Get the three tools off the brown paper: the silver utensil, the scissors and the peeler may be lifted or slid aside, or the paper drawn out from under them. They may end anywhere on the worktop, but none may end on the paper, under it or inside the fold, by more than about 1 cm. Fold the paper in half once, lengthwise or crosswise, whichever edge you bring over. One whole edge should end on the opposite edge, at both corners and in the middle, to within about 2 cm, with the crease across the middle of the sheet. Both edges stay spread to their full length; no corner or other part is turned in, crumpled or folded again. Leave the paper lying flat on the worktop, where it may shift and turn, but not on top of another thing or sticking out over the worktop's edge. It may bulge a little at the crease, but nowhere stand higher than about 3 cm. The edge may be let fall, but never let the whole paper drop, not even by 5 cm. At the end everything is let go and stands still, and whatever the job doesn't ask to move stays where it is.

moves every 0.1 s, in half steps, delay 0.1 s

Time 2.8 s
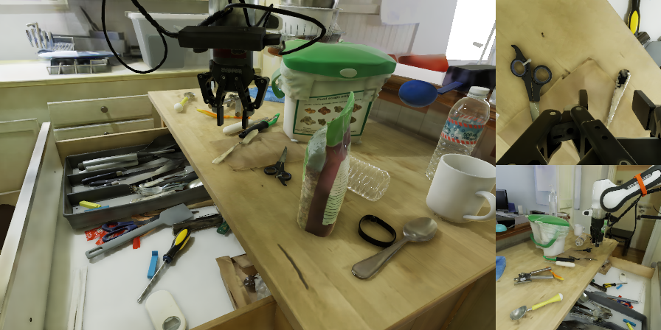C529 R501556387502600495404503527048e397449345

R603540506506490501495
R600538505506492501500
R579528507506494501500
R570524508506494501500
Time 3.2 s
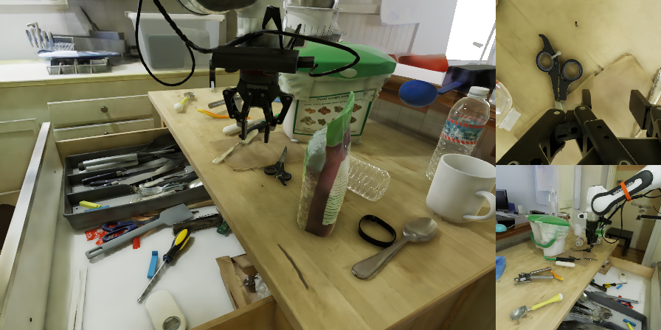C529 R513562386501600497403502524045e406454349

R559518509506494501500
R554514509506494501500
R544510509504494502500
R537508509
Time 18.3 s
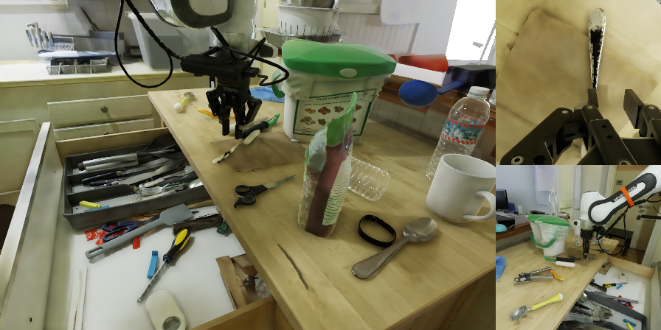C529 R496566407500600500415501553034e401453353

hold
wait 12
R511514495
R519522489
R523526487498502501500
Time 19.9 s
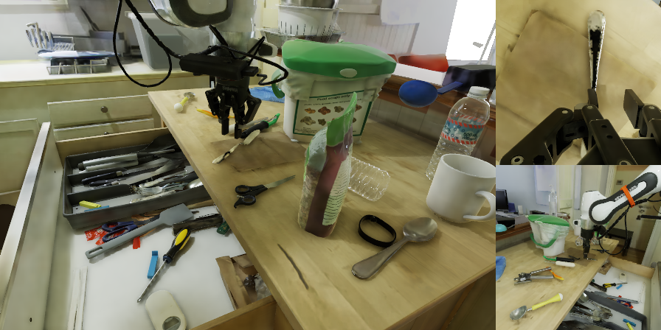C529 R496567406501600500415501553034e401453352

R520528491
R515526497
R513522501
R511516505
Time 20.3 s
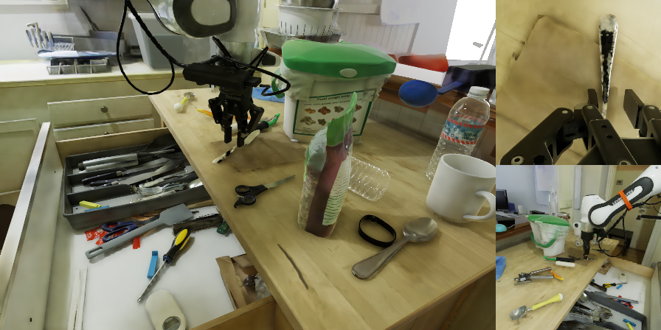C529 R498572404500600499416501554034e403454354

R509514506
R508514504
R508512504
R508510504
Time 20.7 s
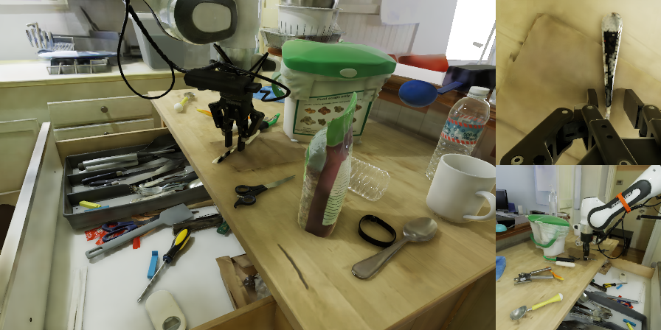C529 R498574404500600499416501554034e404455354

R506508506
R505506504
R505502504
R505502504503498501467
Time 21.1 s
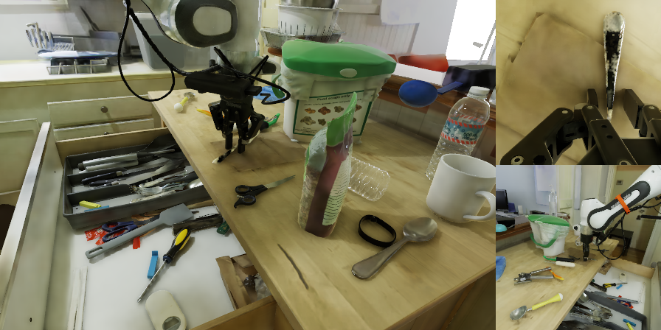C529 R498574404501600498416501554032e404455355

R505502504503498501467
R505502504503500501470
R502504503502500503480
R502504503502500503490
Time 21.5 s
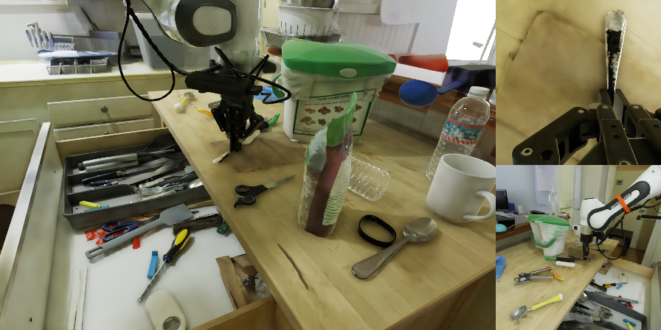C529 R499574404501600499416501554007e404455355

R502504503501500502494
R502504503501500502495
R499504503501500502495
R499504503
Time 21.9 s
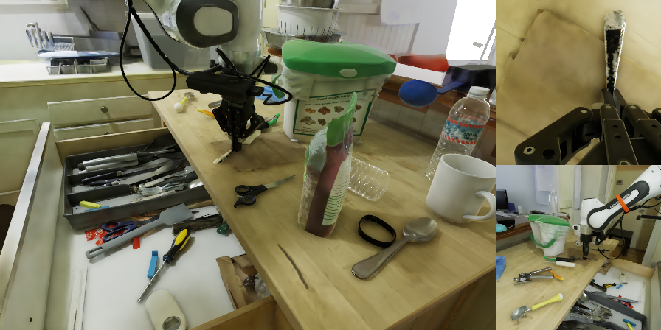C529 R499574404500600500416500554006e404455355

R498504501
R498504501
R498504501
R498502501
R498502501
R498502501
hold
R498502501
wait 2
R498502501
R497476502
R496450505
R488438518498504501495
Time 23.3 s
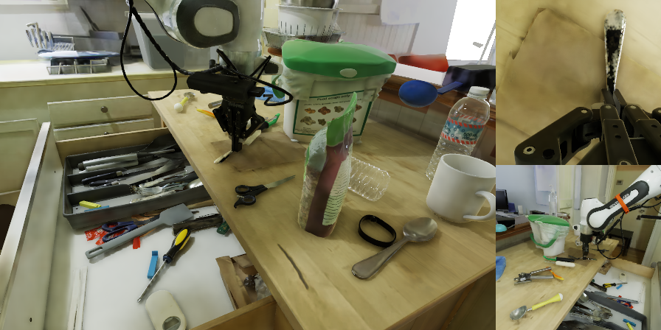C529 R500573405500600500415500553006e404455355

R477430527498506501495
R461440546498512501495
R448452559497516499495
R440466569497518499495
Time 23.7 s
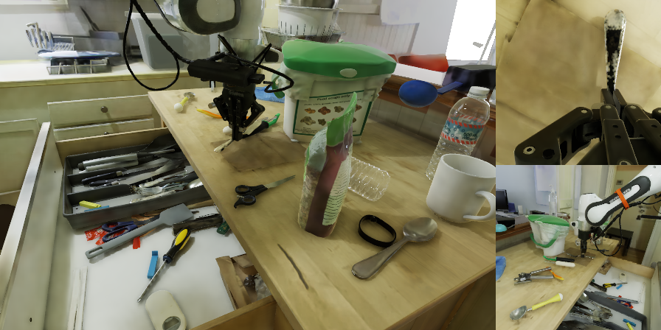C529 R497568413500600502417499556006e403455355

R437474571496520501495
R439476570496520501495
R444476567494520499495
R448478566494520499495
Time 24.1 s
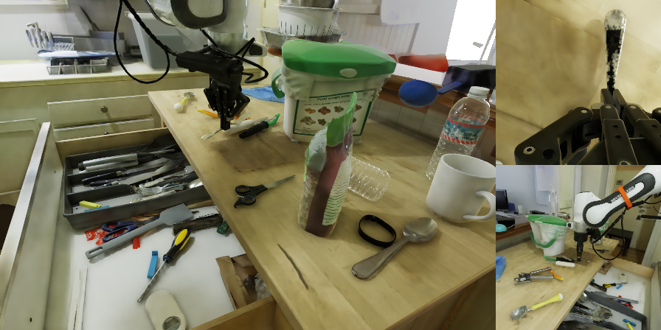C529 R489567424499600502421498562006e401455358

R451480564494520499495
R466482542493516497495
R472494533493516497495
R479502526493514497495
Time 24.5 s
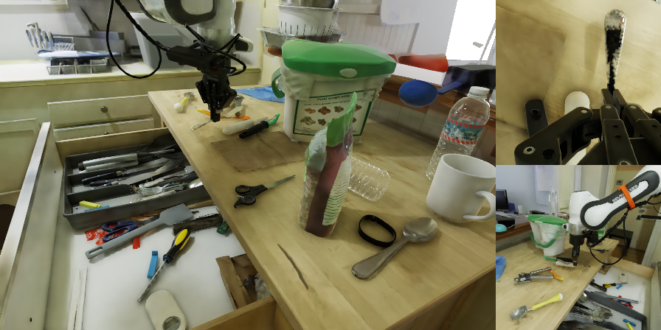C529 R482567434499600502426497568006e399455361

R484502516493512497495
R492508510493508497495
R496512505495506496495
R500512500495504496495
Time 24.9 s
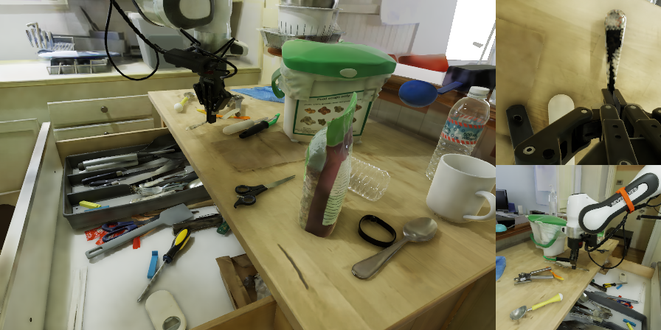C529 R480571436497600501428497569006e400456363

R501508502497504495495
R501506502498504494495
R502504503498504494495
R501504502498504494495
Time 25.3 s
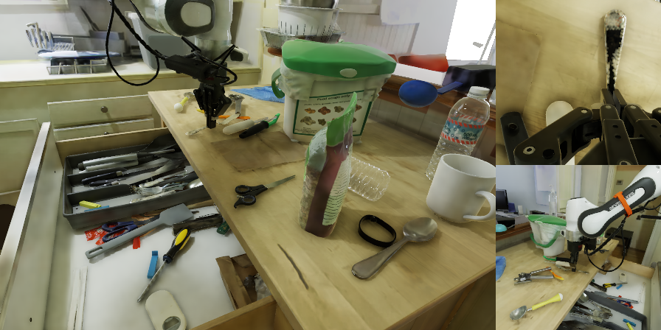C529 R481574436497600501428498569006e401457364

R500502500498504494495
R500500500498504494495
R499500498498504494495
R499500498498504494514
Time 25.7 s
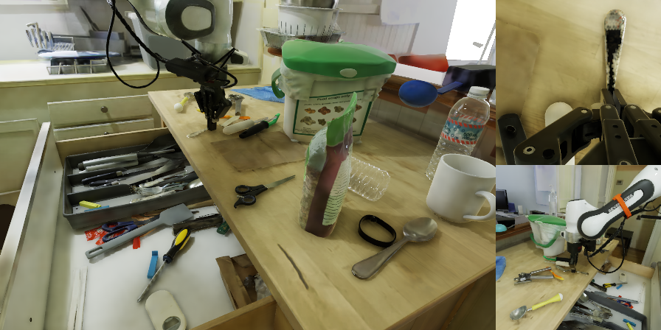C529 R481575436498600501428498569007e401458364

R499500498497504495514
R499500498497504495513
R498498497497504495500
R498498497497504495500
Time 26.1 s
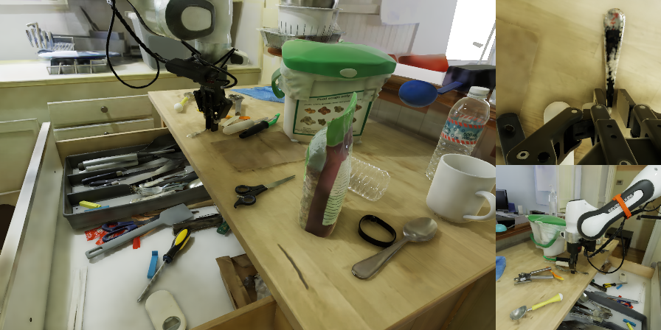C529 R481575436498600501428498569020e401458364

R498498497497504495500
R498498497497504495500
R498498497
R497498495
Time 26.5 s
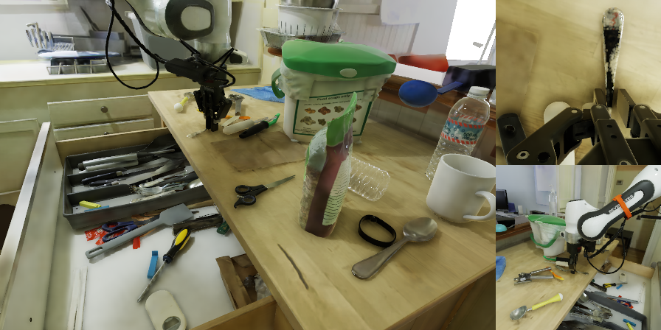C529 R481575437499600500429500571020e401458364

R498498494
R498498494
R497498492
R497498492
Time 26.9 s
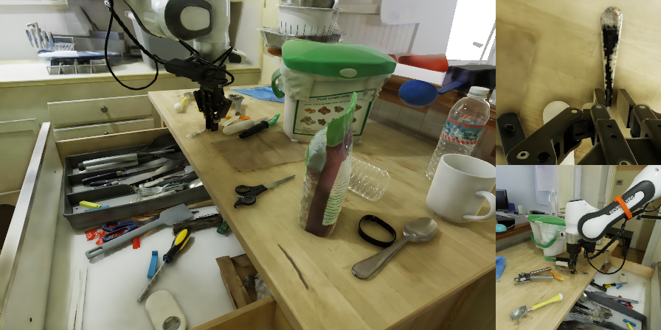C529 R481575437500600500429500571020e401458364

R497498492
R497498492
R498498494
R498498497
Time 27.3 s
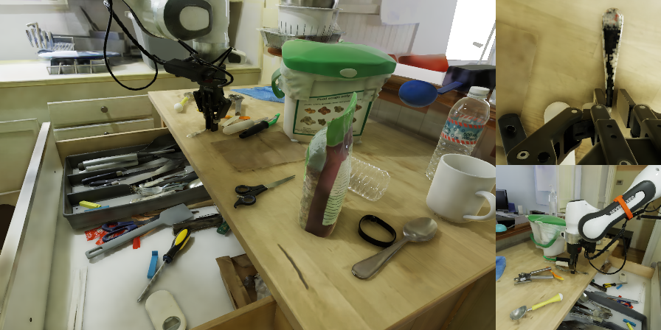C529 R481575436500600500430500571020e401458364

hold
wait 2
R498470501
R498444501
R499424496
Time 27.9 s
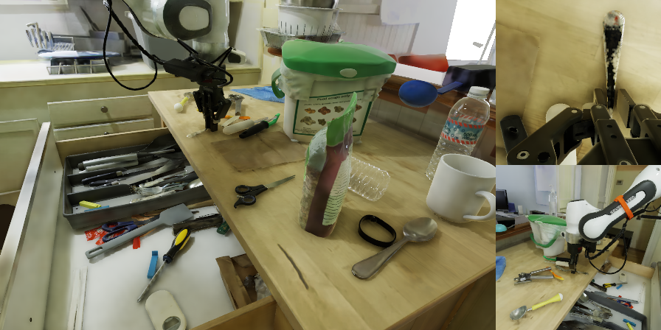C529 R481574436500600500430500571020e400457363

R502412492500498500500
R505424479498482501500
R510444469498466501500
R515466458498454501500
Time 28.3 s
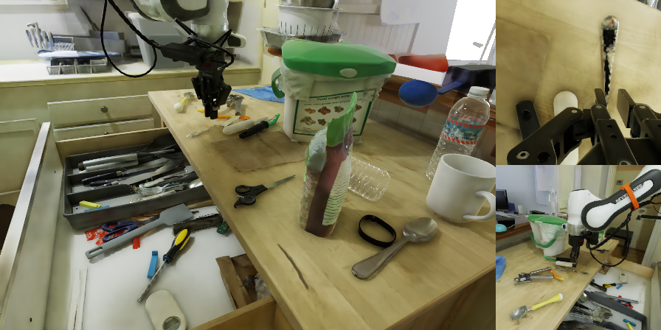C529 R481563434501600500426501567020e397454360

R519484449499450503500
R519490442499446503500
R517492440499446503500
R515490444499444503505
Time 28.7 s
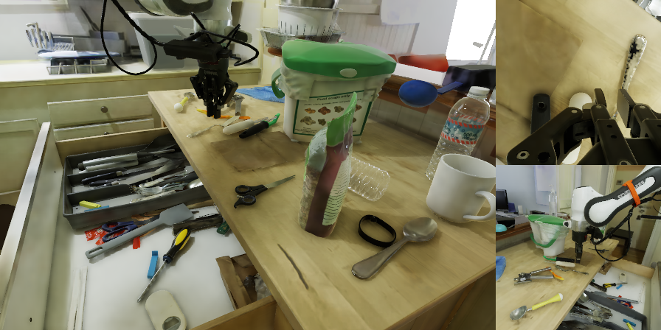C529 R484563425500600499410500544021e397452356

R515488447500444500505
R514486449500444500500
R515486451503444501500
R516486453503444501500
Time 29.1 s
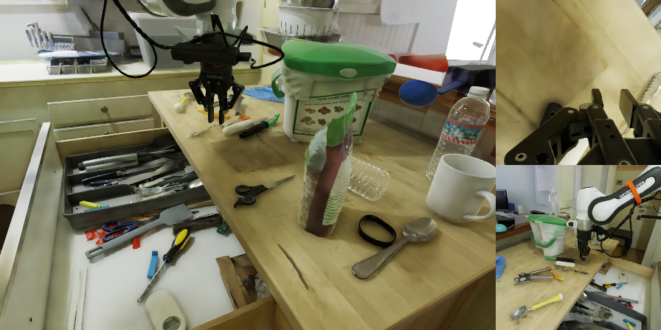C529 R486563416500600498402500519025e397451353

R518488452504444499500
R518488452504444499500
R519488453503444498500
R520488455503444498500
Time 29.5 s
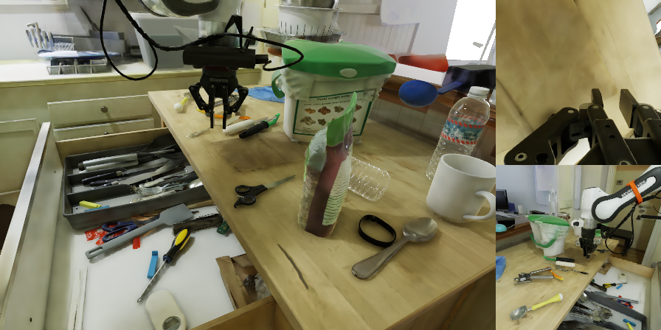C529 R488563408499600498400499496025e396450350

R520488458503448498500
R517488472503460498500
R516488477503464498505
R515488483505468497505
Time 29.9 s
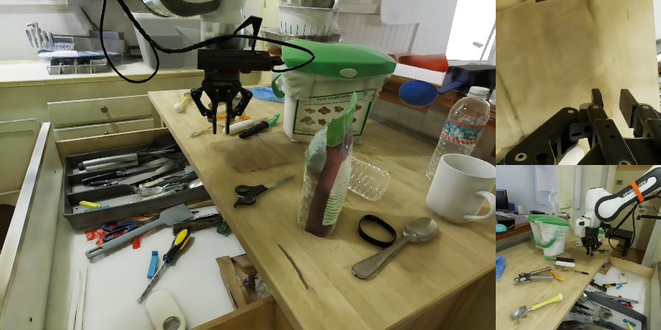C529 R490563401499600498404498474028e396449347

R514488486505470497500
R514488488503476498500
R512488489503478498500
R513488491503478498500
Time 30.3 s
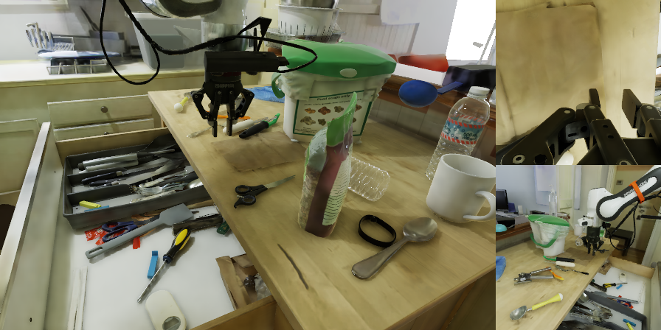C529 R491563398499600498407498463030e396448346

R513488491503478498500
R513488491503482498500
R513488494503484498500
R512488499503488498500
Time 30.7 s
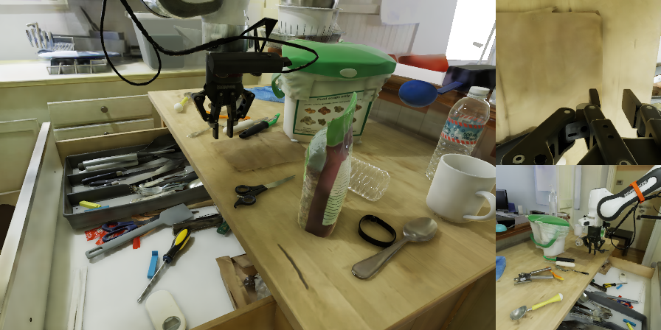C529 R491563396499600498410498457030e396448346

R509488503503492498500
R509486506503494498500
R509486506503494498500
R509486506503494498500
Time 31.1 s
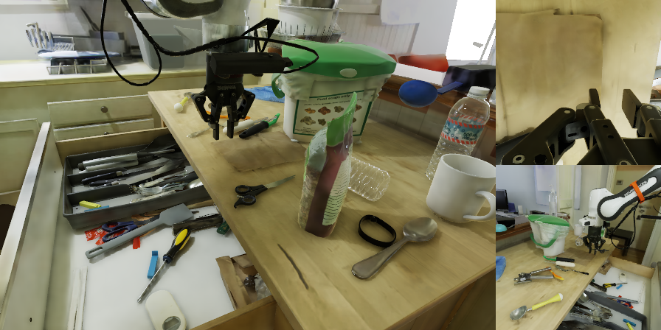C529 R492562396499600499411498455030e396448345

R509488506502496496500
R508492504
R507496503
R504500502
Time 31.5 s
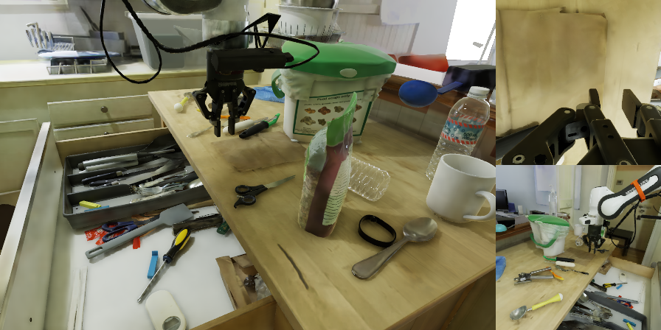C529 R492561397500600500411500454030e395448345

hold
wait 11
R504520502
R502538503
R502552503
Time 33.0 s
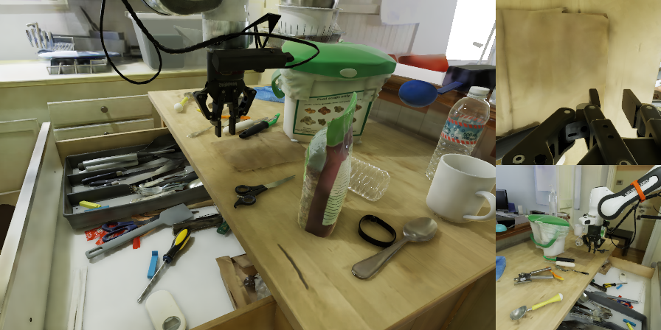C529 R493563397501600499412500453030e397449346

R499556503
R498548501
R497538502
R494530502
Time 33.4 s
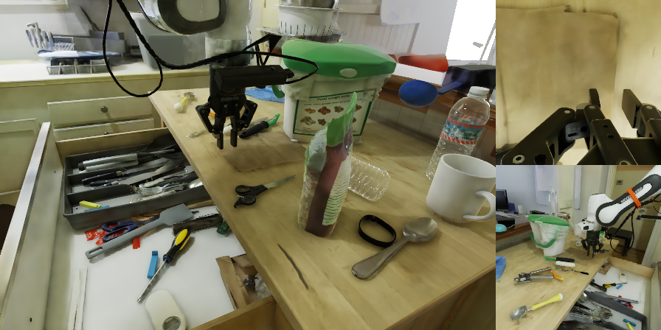C529 R494570397500600499412500453030e400450347

R494524502
R493518500
R493518500
R493518500
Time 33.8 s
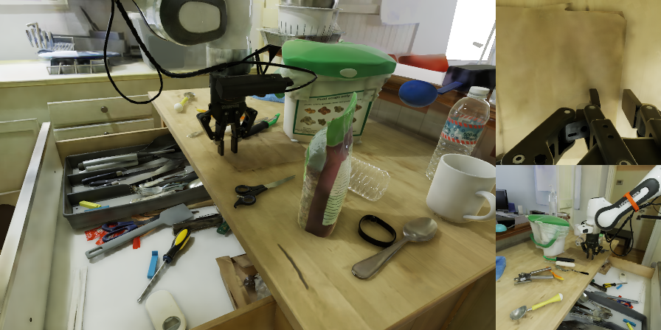C529 R494574397501600499412500453030e401451348

R492516498
R492514498
R492514498
R490512499
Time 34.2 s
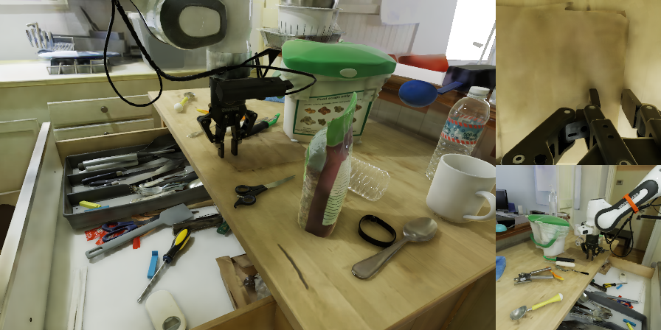C529 R494575397501600499412500453030e401452349

R490512499
R490512499503502501470
R490512499503502501470
R489512498502502503474
R489514498502502503483
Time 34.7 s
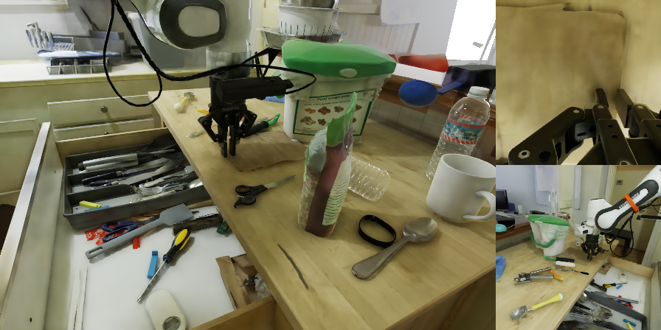C529 R494574397501600499412501453009e401452349

R490514499502502503492
R492514498502502503492
R492514498502502503492
R492514498
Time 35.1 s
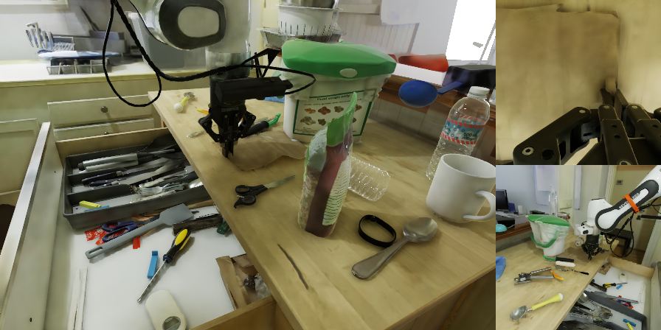C529 R494574397501600499412501453009e401451348

R492514498
R492512498
R492512498
R492512498
R492512498
R492512498
R492512498
R492512498
R492512498
R492512498
R492512498
R490498499
R489482498
R482472488
R473462477
R461458464
R450454451
R443450444
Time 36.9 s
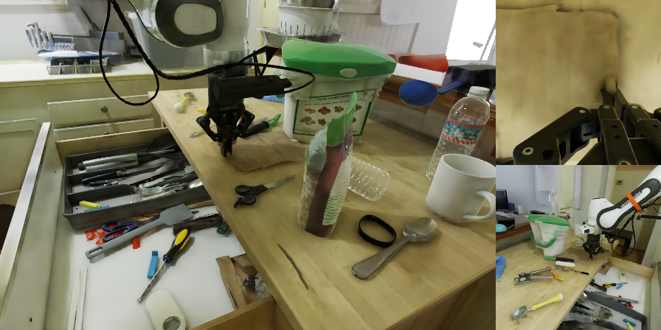C529 R492573395501600500411501454009e399450346

R439448442
R439444445
R438442448
R439438452
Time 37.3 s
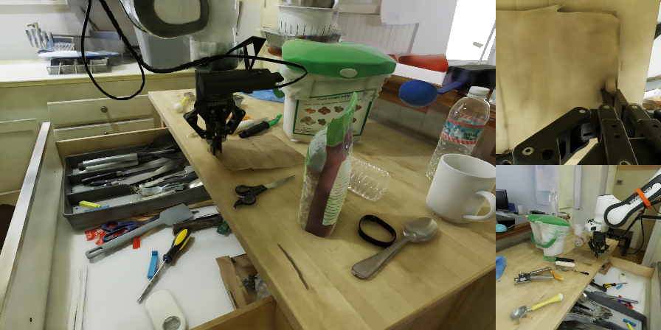C529 R486567388501600500411501455009e391446341

R440436454
R444436456
R446436459
R453444462498500501492
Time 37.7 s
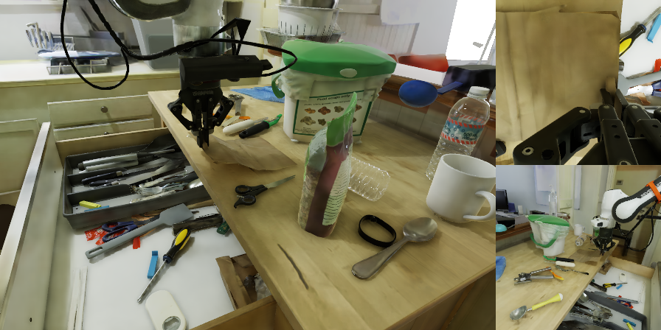C529 R480561385501600501411501455009e384443336

R458450466
R465460470
R473468475
R478474478
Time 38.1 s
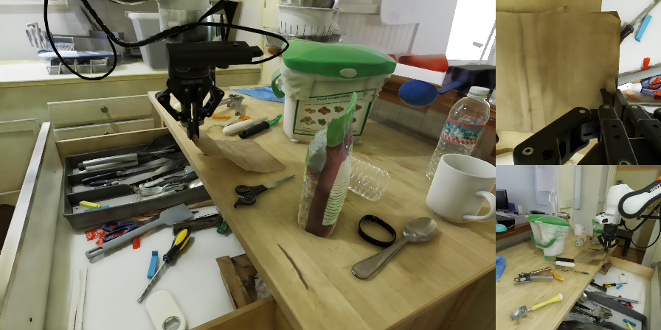C529 R477557382501600501411501455009e379442333

R482480481
R486482483
R487482485
R489482483
